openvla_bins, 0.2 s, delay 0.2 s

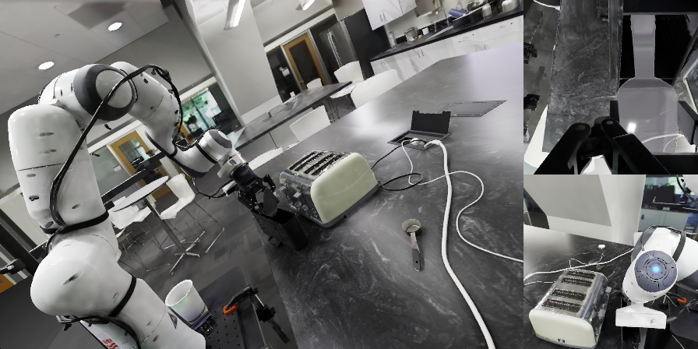R 28 109 870, 64 72 -26, 76 -55 34, 57. Camera 512, -48 -82 -30

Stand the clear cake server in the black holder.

127 128 128 128 128 128 49
